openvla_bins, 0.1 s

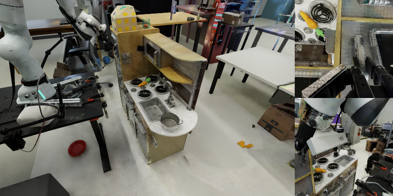R -287 -441 1270, 55 44 71, -46 -55 70, 20. Camera 786, -1 -78 -63

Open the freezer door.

119 130 127 128 136 134 0
